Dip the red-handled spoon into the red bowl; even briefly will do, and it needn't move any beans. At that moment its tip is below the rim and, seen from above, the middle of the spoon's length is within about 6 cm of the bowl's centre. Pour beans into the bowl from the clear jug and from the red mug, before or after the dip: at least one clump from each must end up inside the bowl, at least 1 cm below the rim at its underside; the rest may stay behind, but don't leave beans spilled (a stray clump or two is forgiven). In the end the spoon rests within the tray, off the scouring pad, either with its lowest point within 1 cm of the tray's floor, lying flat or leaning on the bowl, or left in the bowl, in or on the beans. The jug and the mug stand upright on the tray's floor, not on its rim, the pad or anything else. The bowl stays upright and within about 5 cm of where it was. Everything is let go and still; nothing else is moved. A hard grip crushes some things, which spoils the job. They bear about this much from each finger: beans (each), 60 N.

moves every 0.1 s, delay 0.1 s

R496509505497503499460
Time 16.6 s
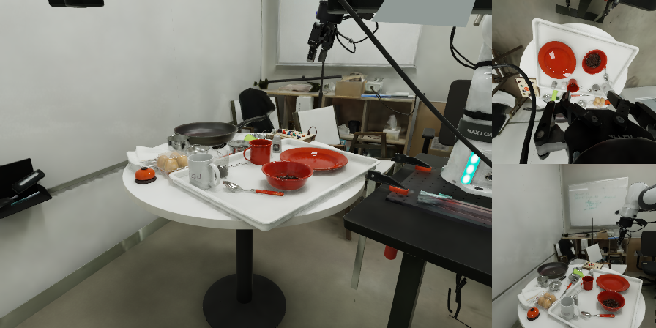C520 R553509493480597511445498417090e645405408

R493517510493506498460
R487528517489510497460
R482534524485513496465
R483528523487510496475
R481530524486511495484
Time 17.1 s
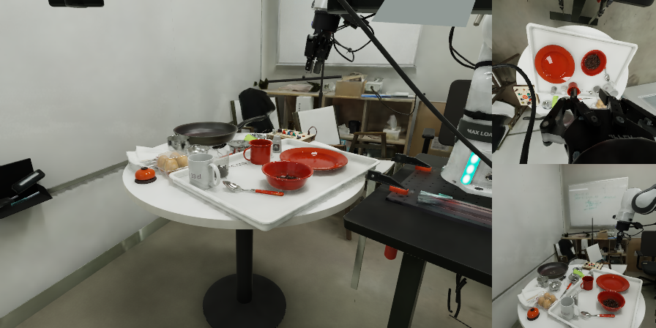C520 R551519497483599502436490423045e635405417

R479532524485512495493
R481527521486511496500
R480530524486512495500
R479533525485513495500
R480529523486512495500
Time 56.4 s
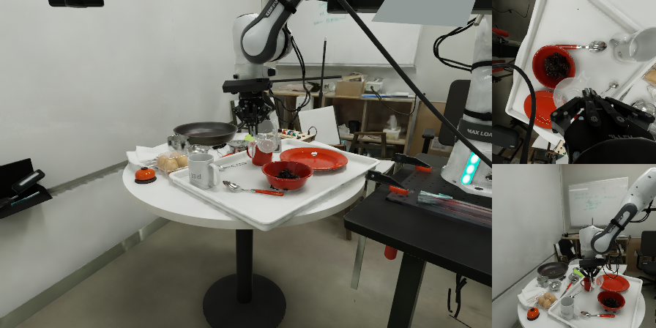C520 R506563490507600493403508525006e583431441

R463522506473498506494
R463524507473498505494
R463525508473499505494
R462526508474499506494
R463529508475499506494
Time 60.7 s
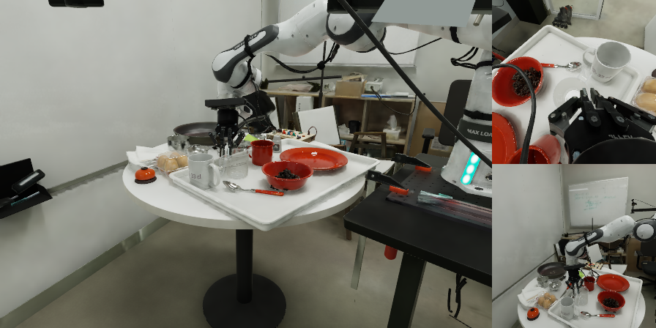C520 R485585492498578438401508514025e574484467

R498494503500500502507
R498493504
R498493504
R499494503
R500496502
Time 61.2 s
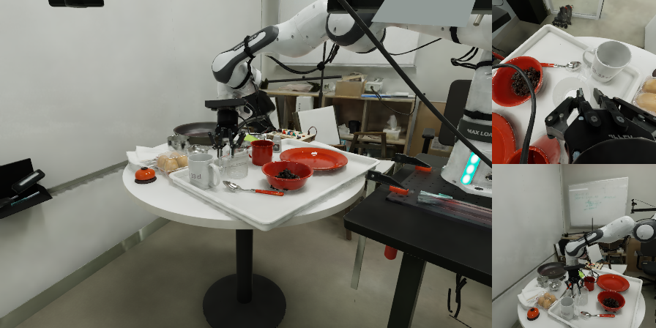C520 R484584493497579438401508514032e574484467

R501497500
R501498499
R501499498
R501490500499499500500
R502481503
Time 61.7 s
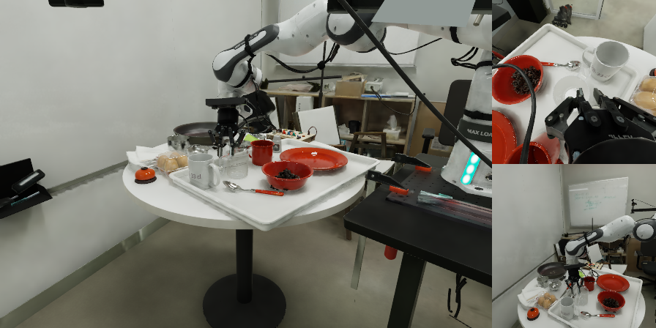C520 R484583494497579438401507514032e574483467

R504471504500496500500
R507464503500494500500
R510467497500488500494
R514473491501483499494e497486495
R517483484502478499495
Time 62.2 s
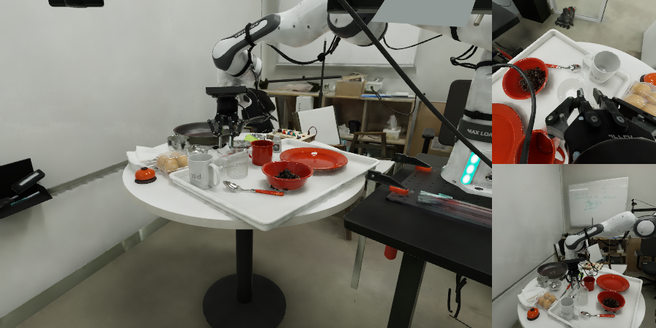C520 R485572495500579438400504506026e574479466

R517491479503475499500
R517497476503474499500
R517499474503473499500
R518500475504472499500
R519500476504472499500
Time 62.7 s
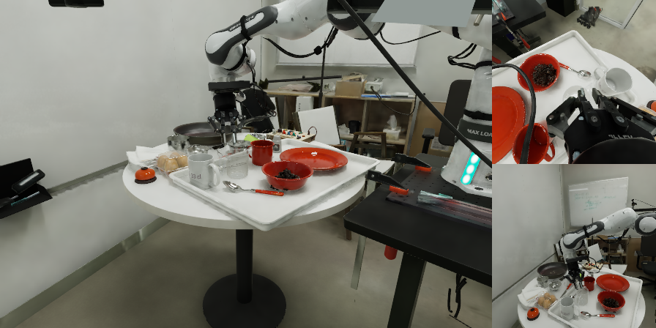C520 R490571486518581444404502472026e571474462

R519500476504472499500
R520500477504472499500
R520503478504472500500
R519506478504472500500
R517510479504472501500
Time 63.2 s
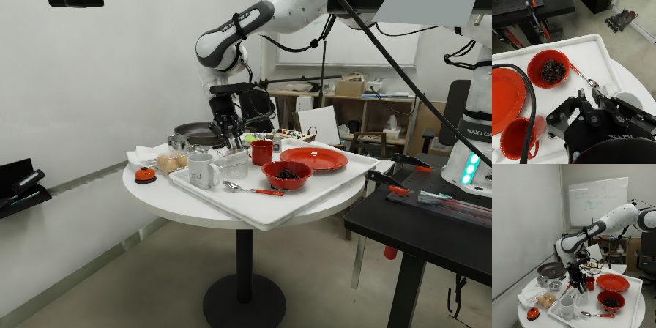C520 R495572478534582453417502444026e569468457

R516514479504472502500
R515517480505472502500
R515518480505472502500
R515518480505472502500
R513517482505474503500
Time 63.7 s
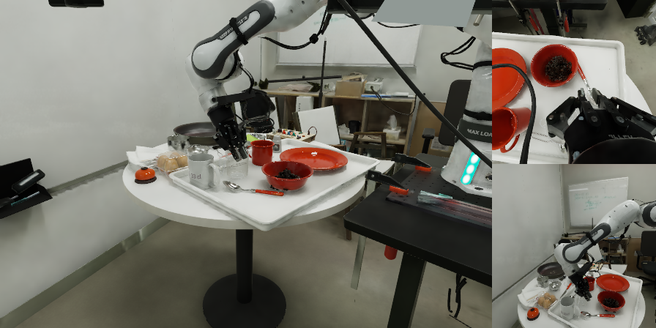C520 R500578469545584469441502419026e567463451

R510512488504480502500
R509509491504483502500
R507507494503485502500
R505506495503486502500
R504506495503488502500
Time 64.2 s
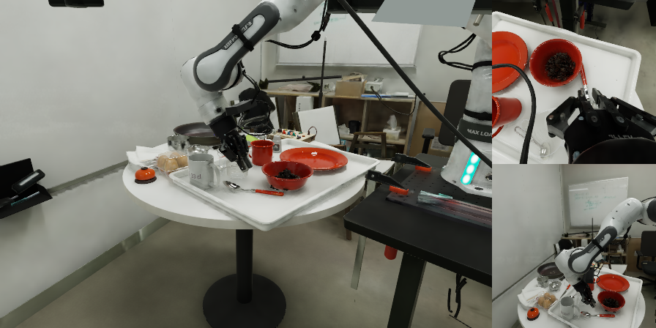C520 R504583463550585481460503409026e566459447

R501503497503491502500
R500503497503492502500
R500503498503492502500
R500504497503491502500
R500505496503490502500
